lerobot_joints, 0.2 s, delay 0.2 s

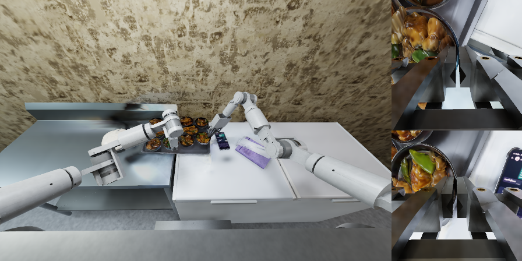R joints 154 -92 -70 -36 7 87 -10, 723 -116 87, 11 31 -94, 36 -90 -26, 4. L joints 33 98 -41 -66 -26 102 1, 613 131 90, 23 9 -97, -90 -36 -25, 3. Torso joints 38. Base. Camera 110 -2 783, 68 -1 -73, -1 -100 1
{"right_j1.pos": 153.8, "right_j2.pos": -92.2, "right_j3.pos": -70.1, "right_j4.pos": -36.2, "right_j5.pos": 6.5, "right_j6.pos": 87.0, "right_j7.pos": -10.1, "right_grip.pos": 5, "left_j1.pos": 33.2, "left_j2.pos": 98.2, "left_j3.pos": -40.7, "left_j4.pos": -66.0, "left_j5.pos": -26.5, "left_j6.pos": 101.7, "left_j7.pos": 0.6, "left_grip.pos": 4, "t1.pos": 37.5, "forward.pos": 0.0, "left.pos": 0.0, "turn_left.pos": 0.0}

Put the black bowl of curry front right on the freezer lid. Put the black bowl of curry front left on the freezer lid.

{"right_j1.pos": 153.9, "right_j2.pos": -92.2, "right_j3.pos": -70.1, "right_j4.pos": -36.7, "right_j5.pos": 6.5, "right_j6.pos": 87.6, "right_j7.pos": -10.0, "right_grip.pos": 0, "left_j1.pos": 32.7, "left_j2.pos": 98.1, "left_j3.pos": -40.6, "left_j4.pos": -66.1, "left_j5.pos": -27.0, "left_j6.pos": 102.1, "left_j7.pos": 0.4, "left_grip.pos": 0, "t1.pos": 37.5, "forward.pos": 0.0, "left.pos": 0.0, "turn_left.pos": 0.0}
